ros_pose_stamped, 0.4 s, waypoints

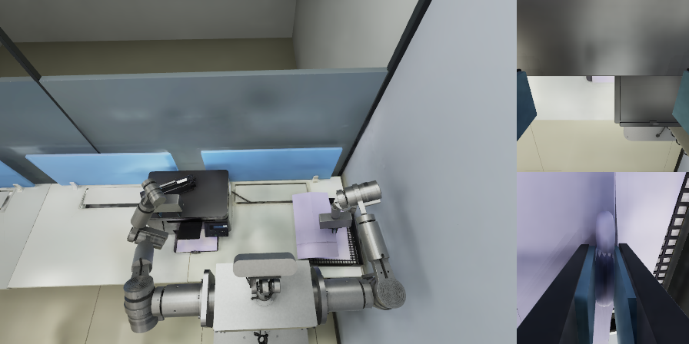R 362 -398 94, -10 -18 -98, -2 -98 18, 9. L 393 408 302, 2 1 -100, 0 -100 -1, 82. Camera -103 21 1447, 53 -2 -85, -3 -100 0
right_pose: {position: {x: 0.3617, y: -0.3985, z: 0.0941}, orientation: {x: 0.994, y: -0.014, z: -0.051, w: 0.092}}
right_gripper: {position: 0.0087}
left_pose: {position: {x: 0.3928, y: 0.4080, z: 0.3018}, orientation: {x: -1.000, y: 0.000, z: -0.009, w: 0.003}}
left_gripper: {position: 0.0820}

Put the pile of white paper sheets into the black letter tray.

right_pose: {position: {x: 0.3416, y: -0.4706, z: 0.0532}, orientation: {x: 0.989, y: -0.012, z: -0.069, w: 0.130}}
right_gripper: {position: 0.0000}
